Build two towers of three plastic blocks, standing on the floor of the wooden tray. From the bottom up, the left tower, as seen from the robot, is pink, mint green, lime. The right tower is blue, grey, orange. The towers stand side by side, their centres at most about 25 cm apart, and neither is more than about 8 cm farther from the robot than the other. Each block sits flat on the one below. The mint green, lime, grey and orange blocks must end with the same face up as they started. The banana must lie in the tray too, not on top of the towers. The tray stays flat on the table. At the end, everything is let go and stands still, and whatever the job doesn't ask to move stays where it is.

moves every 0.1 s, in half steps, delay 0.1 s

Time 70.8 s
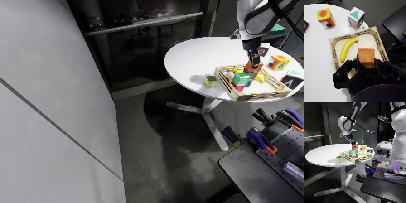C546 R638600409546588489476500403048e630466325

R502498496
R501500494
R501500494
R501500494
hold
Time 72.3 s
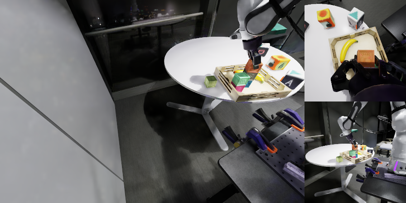C546 R638600408545588489476500403068e630465325

R500500500500500500516
R500500500500500500507
R500500500
hold
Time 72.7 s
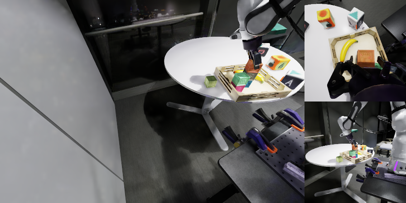C546 R638599408545588489476500403088e630465324

R500500500
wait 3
R500500500
R490484503
R481466505
R445454512499498506500
R413448514500494510500
R376468519499486521500
R356494520500480531500
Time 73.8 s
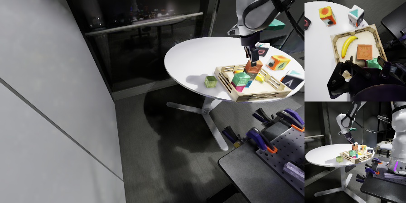C546 R628594410540591492479501402088e629464322

R349522521500474541500
R351544524502470547500
R364558526504470546500
R374570523503472544500
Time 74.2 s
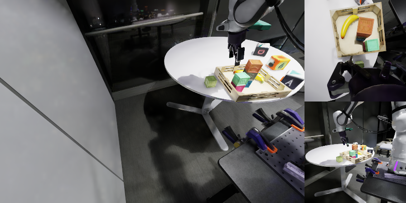C546 R604596411520598497493499400088e628464322

R397576520502478537500
R414578519501482530500
R441570517499488521500
R460562515500492516500
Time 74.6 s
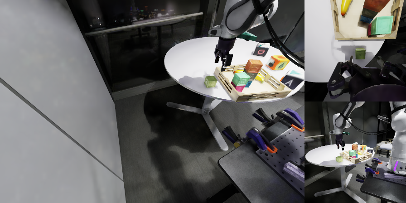C546 R590605413504600500503500400088e627467326

R477544516499496508500
R487528516499498506500
R491516515
R491512515
